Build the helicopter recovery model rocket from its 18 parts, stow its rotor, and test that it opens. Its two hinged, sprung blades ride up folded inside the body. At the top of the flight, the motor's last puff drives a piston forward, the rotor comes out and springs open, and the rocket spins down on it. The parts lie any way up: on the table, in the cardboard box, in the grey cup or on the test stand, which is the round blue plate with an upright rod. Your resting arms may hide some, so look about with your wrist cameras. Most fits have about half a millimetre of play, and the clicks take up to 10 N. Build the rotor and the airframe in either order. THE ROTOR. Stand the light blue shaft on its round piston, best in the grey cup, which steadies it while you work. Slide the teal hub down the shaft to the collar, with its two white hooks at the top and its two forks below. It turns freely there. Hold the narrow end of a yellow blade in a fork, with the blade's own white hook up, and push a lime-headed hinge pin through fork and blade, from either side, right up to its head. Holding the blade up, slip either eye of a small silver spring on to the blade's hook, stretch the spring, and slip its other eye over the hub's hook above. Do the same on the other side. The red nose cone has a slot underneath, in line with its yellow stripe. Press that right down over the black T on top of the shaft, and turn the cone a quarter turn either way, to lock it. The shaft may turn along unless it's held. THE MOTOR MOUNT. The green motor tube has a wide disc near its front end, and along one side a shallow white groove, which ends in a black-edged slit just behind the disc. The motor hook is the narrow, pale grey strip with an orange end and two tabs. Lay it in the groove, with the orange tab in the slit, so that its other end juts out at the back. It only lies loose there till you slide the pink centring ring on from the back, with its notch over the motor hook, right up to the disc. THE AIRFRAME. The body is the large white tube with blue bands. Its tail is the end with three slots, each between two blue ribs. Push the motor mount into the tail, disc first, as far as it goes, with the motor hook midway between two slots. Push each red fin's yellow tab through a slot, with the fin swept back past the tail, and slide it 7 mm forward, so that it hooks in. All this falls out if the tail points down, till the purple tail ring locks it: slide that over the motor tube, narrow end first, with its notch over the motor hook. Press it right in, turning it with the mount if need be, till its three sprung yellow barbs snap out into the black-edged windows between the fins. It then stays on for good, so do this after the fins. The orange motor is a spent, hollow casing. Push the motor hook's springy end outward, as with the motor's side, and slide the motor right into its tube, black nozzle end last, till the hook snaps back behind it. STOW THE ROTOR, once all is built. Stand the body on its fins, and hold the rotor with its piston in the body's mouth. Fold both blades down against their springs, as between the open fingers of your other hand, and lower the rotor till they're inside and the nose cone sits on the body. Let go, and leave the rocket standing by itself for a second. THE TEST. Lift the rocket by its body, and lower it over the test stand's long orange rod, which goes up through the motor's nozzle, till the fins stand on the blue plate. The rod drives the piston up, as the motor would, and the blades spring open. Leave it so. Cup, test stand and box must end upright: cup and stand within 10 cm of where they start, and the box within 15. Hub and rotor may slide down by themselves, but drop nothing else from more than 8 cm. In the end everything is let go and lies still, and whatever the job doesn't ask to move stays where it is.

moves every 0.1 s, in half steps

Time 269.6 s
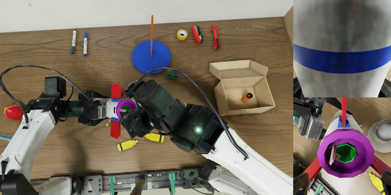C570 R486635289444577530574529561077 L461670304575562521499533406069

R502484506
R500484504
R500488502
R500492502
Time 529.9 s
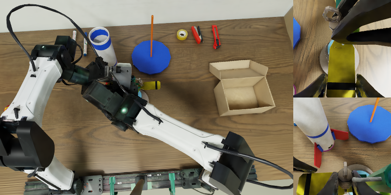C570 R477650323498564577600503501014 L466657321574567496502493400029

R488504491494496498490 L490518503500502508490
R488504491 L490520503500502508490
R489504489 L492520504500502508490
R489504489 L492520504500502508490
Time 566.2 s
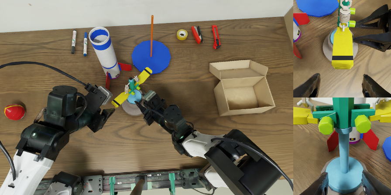C570 R490673315432525569570498571035 L465652300550571550575493434042

L492456496
L490436491
L490424493
L490426493504502500500
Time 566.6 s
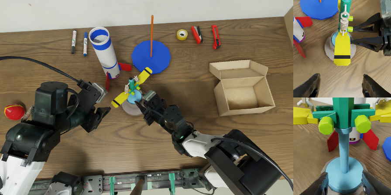C570 R490673315432525569570498571035 L463641298550571550575493434042

L492442494
L496456496504502500500
L498480500
L500494502
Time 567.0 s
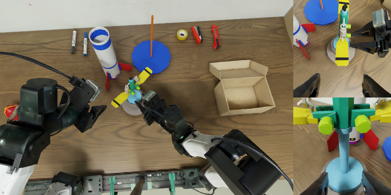C570 R490673315432525569570498571035 L462634297550570551574495433042

hold
L502506502
L502506502
L500506502
L500504500
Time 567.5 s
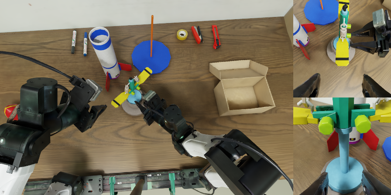C570 R490673315432525569570498571035 L462634297550570551574495433042

hold
hold
hold
L482516499500490502532
L464530500500480504532
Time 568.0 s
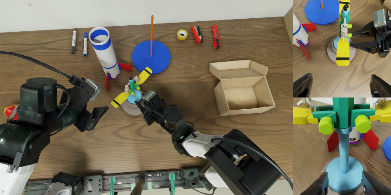C570 R490673315432525569570498571035 L461634297550570551575495434067

L440544499500466504532
L422552502502456504518
L436542503500464502508
L434544499500462502500
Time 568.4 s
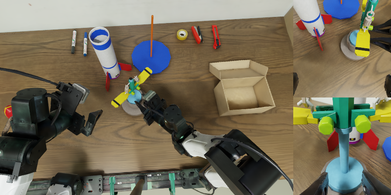C570 R490673315432525569570498571035 L452639297539569561585497448091

L428550498502458502500
L438546497500462502500
L434548495500460502500
L428554494500456502500
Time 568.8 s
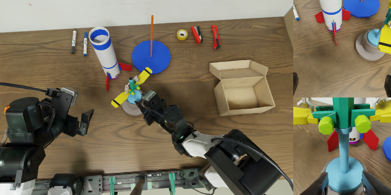C570 R490673315432525569570498571035 L442644297527567569593499464091

L438550491498462502500
L437550489500460502500
L429554488502456502500
L437552487500462502500
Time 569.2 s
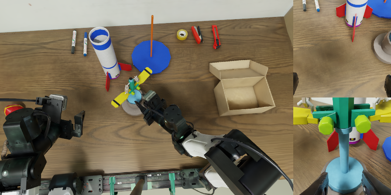C570 R490673315432525569570498571035 L433650295513566574598500482091

L435552489500460502500
L428554490502456502500
L438550489500462500500
L436552501500462500500
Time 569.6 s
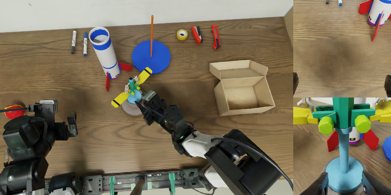C570 R490673315432525569570498571035 L424655294499563577600501500091

L429552514500462500500
L431558512498462500500
L429564514494462500500
L425560518498462500500
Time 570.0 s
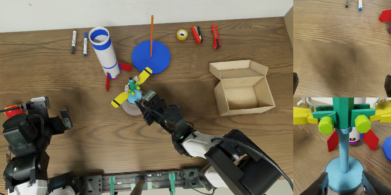C570 R490673315432525569570498571035 L414659299486560579599502517091

L421560522498460498500
L419568514496460498500
L420570506496460498500
L420570500498460498500
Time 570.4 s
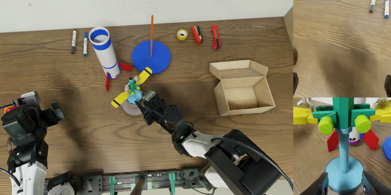C570 R490673315432525569570498571035 L401666305472558576594502534091

L420570492498460498500
L421572484500460498500
L423572478500460498500
L426574468498460496500
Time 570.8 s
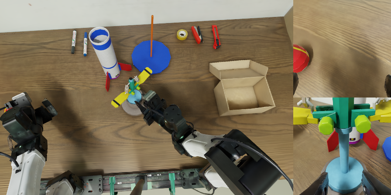C570 R490673315432525569570498571035 L388674307458555572587501550091

L428574460498458496500
L432570456500460498500
L437570447500458498500
L443568441500460498500
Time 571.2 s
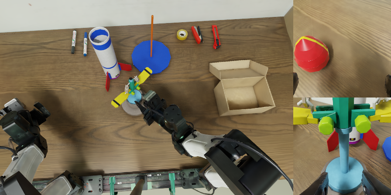C570 R490673315432525569570498571035 L376682304445551566576500565091

L451564439500462496500
L467552448498470496500
L472540462498476496500
L471528474502480500500
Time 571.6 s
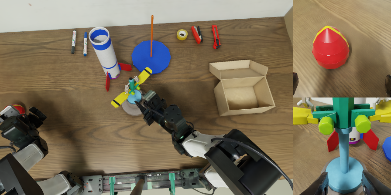C570 R490673315432525569570498571035 L370687300437550559568499573091

L471524478502482500500
L475522481500484500500
L479516485502486500500
L481508487502486500500
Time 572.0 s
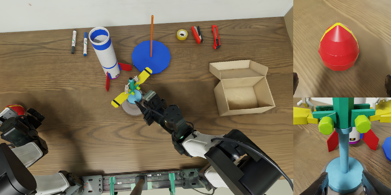C570 R490673315432525569570498571035 L366690298435550557565498576091

L484504495502490500500
L486500503502494502500
L486498509502498502500
L488496507
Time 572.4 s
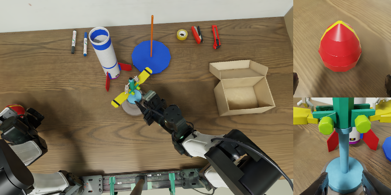C570 R490673315432525569570498571035 L365691299435551556564498576091

L490494505
L492496502
L494496500
L494496500
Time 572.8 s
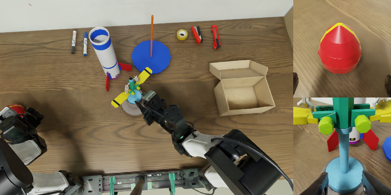C570 R490673315432525569570498571035 L365691300435551556564498576091

L494494500
L494496498
L496498498
L496498498
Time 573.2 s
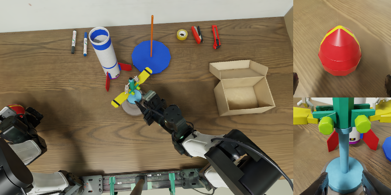C570 R490673315432525569570498571035 L365691300434550557564498577091

hold
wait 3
L494504506
L487506511
L471518521
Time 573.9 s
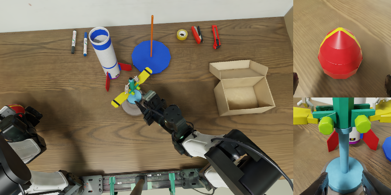C570 R490673315432525569570498571035 L363691301434549556564498577091

L463524526
L469526522498500500500
L477526521
L481520519
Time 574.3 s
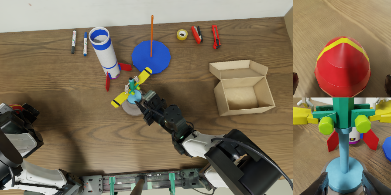C570 R490673315432525569570498571035 L357695305433549555562498578091

L483520517
L487516513
L491514512
L493512512
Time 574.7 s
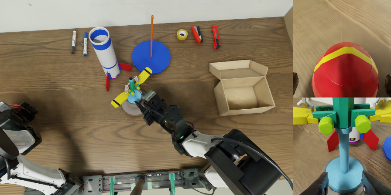C570 R490673315432525569570498571035 L354698307432549554562499579091

L493512512
L493512512
L495508510
L497506510
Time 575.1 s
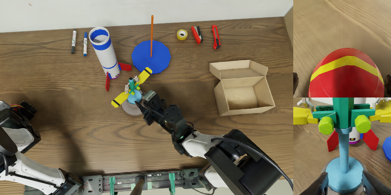C570 R490673315432525569570498571035 L352699308432549554562499579091

L502504508
L504506506
L506506504
L506508502
L506508502
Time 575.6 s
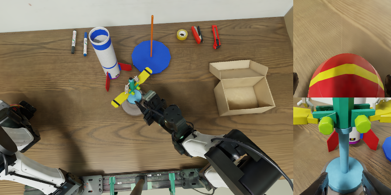C570 R490673315432525569570498571035 L351699309432549554562499579091

L508508502
L506504502
L506504502
L504502500
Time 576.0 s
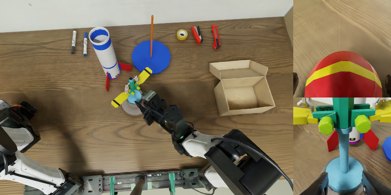C570 R490673315432525569570498571035 L352699309433549556563499578091

hold
hold
hold
L502502498500498500460
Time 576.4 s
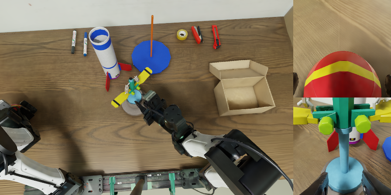C570 R490673315432525569570498571035 L352699309433549556563499577081

L502502498500498500460
L502502498500498500460
L502502498500498500460
L502502500500500500460
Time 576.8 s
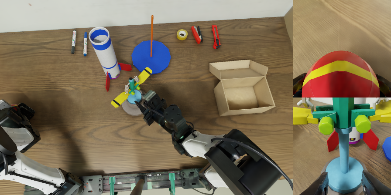C570 R490673315432525569570498571035 L352699309433549556563499577067

L502502498500498500460
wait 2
L498502496
L500502496
hold
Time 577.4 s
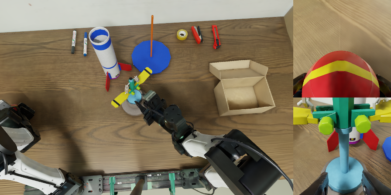C570 R490673315432525569570498571035 L351699309433549555563499578067

hold
hold
hold
L500476502502502502490
L498450506504502504490
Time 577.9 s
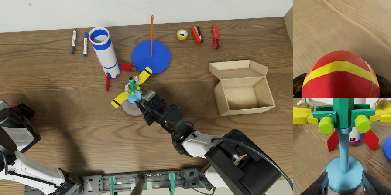C570 R490673315432525569570498571035 L352699309432549555562499578067

L513432525504504502490
L528416545508506504490
L535404566510508507490
L519416555512504507490
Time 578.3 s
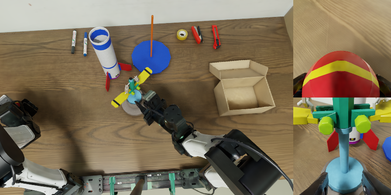C570 R490673315432525569570498571035 L358694313436553556565499576067

L515410553514504509490
L523406553512506507490
L537398562512510507490
L521402555516506509490
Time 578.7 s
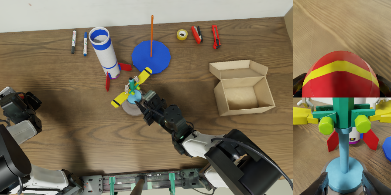C570 R490673315432525569570498571035 L365687319439554558569499573067

L523402549516506509490
L532406542512506505490
L546396548512510505490
L528398545518506507490
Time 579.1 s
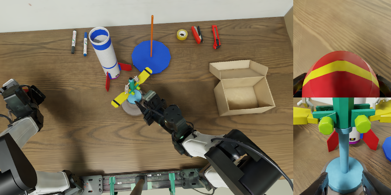C570 R490673315432525569570498571035 L372681323443555561572499569067

L530396540518506507490
L540402530512506505490
L554392533512510505490
L534398534518506507490
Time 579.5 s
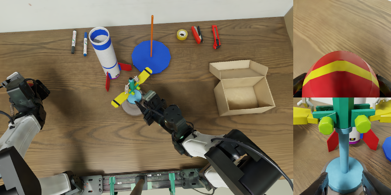C570 R490673315432525569570498571035 L380673326446555563576499565067

L535396526518506507490
L545404516512506505490
L559392517514510503490
L539396520518506505490
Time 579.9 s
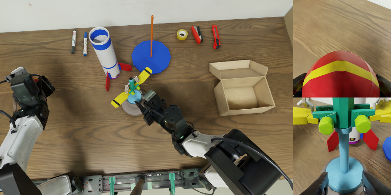C570 R490673315432525569570498571035 L388666327449556566579499561067

L537396512518506505490
L546404502514506503490
L560394499514510503490
L540400506518506503490
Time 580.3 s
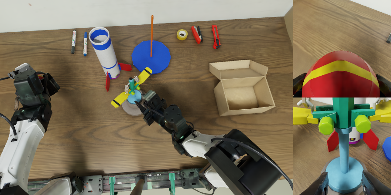C570 R490673315432525569570498571035 L397659326453556568582499557067

L538400498518506503490
L545406486512506503490
L559398481512510503490
L538400492518506503490
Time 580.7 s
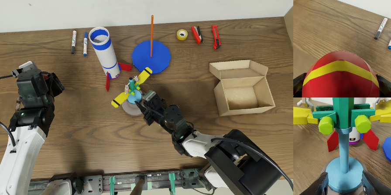C570 R490673315432525569570498571035 L405651324457556570585499553067

L537402488518506501490
L545412476512508501490
L560404471514510501490
R498500500 L569402486516512501490
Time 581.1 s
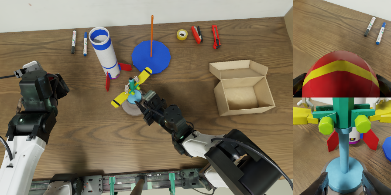C570 R490673315432525569570498571035 L414644320461556573588500547067

R496500502 L574412500514514501490
R494502502500498500500 L574428508510514501490
R490504505502496500500 L573438514508512500490
R483506511 L575444520508512500490
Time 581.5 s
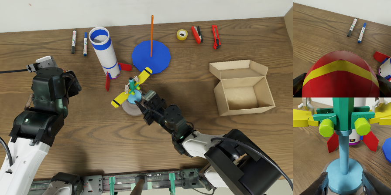C570 R489673315431524569570498571035 L428638321469555577593500538067

R479512515502496496500 L577448524510512499490
R481508515 L547454514510506499490
R477500519 L550454511510506499490
R473500521 L560452511508508498490
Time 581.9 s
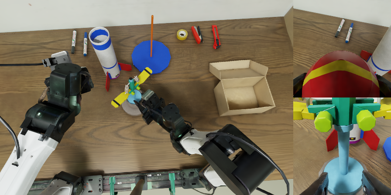C570 R488675317432525569570497571035 L438636324474555580595500531067

R469504524 L579448514508512498490
R475502519 L552454511508506498490
R475502517 L552456505510506499490
R473502519500498502500 L560454503510508499490
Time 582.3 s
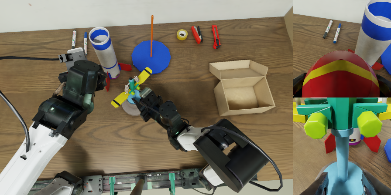C570 R486676319432525569570496571035 L450634326479554582597500524067

R469502522 L580452502510512499490
R473502517 L554458503508506498490
R477502513 L552460499508506498490
R480502509 L560458495508506498490
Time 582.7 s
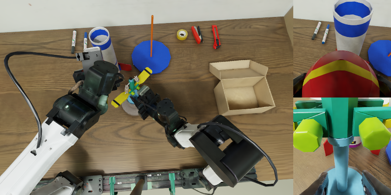C570 R484676321432525568570496571035 L461633326485553583598501518067

R477500511 L578454494508510496490
R480502509 L552458497508506496490
R482502507 L550460493508506496490
R484504503 L557460489510508497490
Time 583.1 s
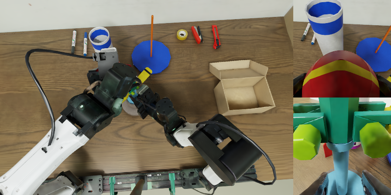C570 R484676322431525568570496571035 L472631325490553584599501511067

R484502503 L567458485510510497490
R484502503 L555462489508508496490
R484502505 L534474494506504498490
R488500503 L520488495
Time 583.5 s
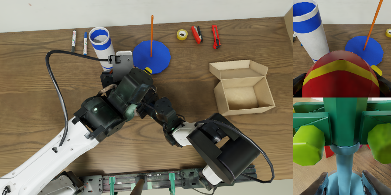C570 R482677322431525568569496572035 L481631323495552585600501505067

R492498502 L514494497504500500490
R496498502 L512498497502502500490
L510502497
L508506496
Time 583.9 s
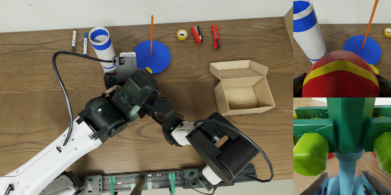C570 R482676322431524568569496572035 L483632323496551586600501504067

L508508494
L506502498502500500490
L504490502504500498490
L502486504
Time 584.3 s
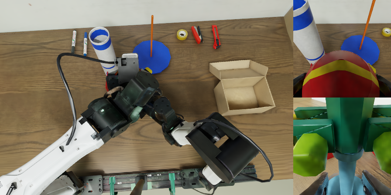C570 R482676322431524568569497572035 L485633323497551586600500504067

L500488502
L500490502
L498488500
L498488500
L498488500
L498488500
L500488500
L500488500
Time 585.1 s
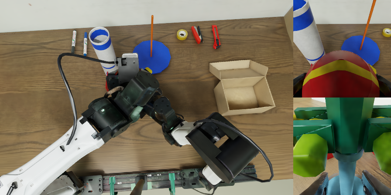C570 R482676322431524568569497572035 L484633323496551586600501504067

L500490500
L502490500
L500490500
L500490500
L502490500
L502492500
L500494500
hold
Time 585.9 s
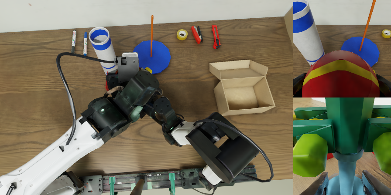C570 R482676322431524568569497572035 L485632323496550586600500504067

hold
R500500500500500502465
R500500500500500502465
R500500500500502502488
